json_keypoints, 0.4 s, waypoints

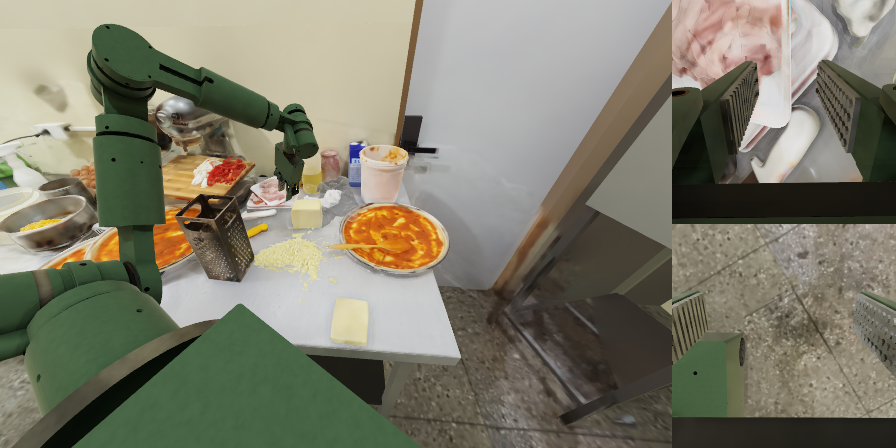R 371 -435 -85, 30 -1 -95, 1 -100 1, 85. L 591 609 78, 20 47 -86, -18 -85 -50, 38. Base. Head 35 38. Camera 99 34 504, 64 45 -62, 57 -82 -1
{"right": {"points": [334.4, -434.0, 29.5, 369.9, -382.3, -85.6, 371.2, -487.5, -84.3]}, "left": {"points": [567.1, 553.0, 181.8, 586.3, 584.3, 63.9, 596.6, 633.7, 93.1]}, "base": [0.0, 0.0, 0.000], "head": [0.610, 0.661]}

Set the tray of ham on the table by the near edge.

{"right": {"points": [334.5, -434.0, 29.2, 370.0, -382.3, -85.8, 371.3, -487.5, -84.6]}, "left": {"points": [574.8, 573.4, 148.1, 597.3, 613.3, 35.8, 603.8, 643.7, 53.6]}, "head": [0.609, 0.660]}
